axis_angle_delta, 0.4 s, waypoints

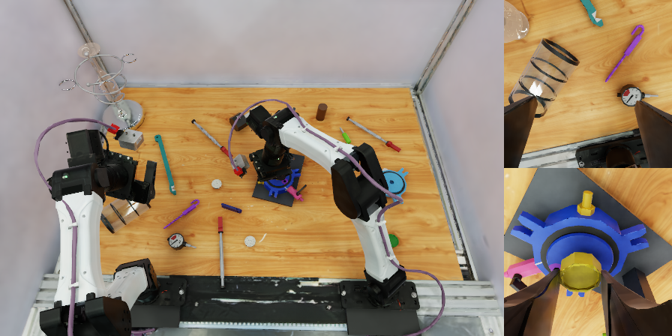R 344 -44 65, -4 14 -99, 93 37 2, 40. L 218 325 204, 55 -15 -82, -26 -97 1, 93. Camera -163 7 962, 50 3 -86, 2 -100 -2

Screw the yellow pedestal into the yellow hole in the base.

right position: 0.3 -0.1 -0.2; rotation: 0.01 0.02 -1.00 43.1; gripper: 0.0
left position: 0.0 0.1 -0.1; rotation: 0.32 0.52 0.79 0.2
